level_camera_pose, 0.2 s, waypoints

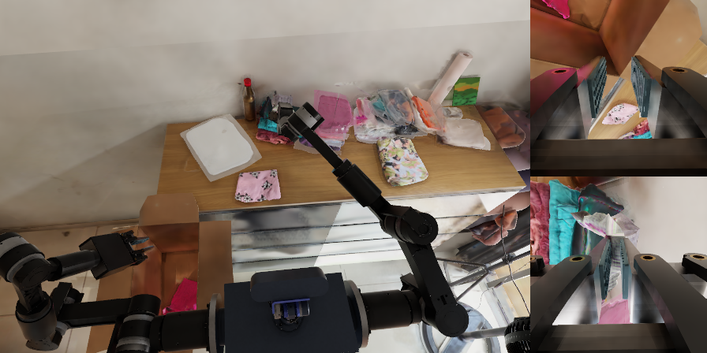R 47 810 820, -3 56 83, 9 -82 56, 9. L -374 835 292, 17 87 46, -55 -31 78, 23. Camera 1345, -2 84 54, 100 2 0
R512702455497556583509418556009 L406709323517587546445469578023

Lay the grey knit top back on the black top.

R512703456497556583509418556000 L406709323517587546445469578025
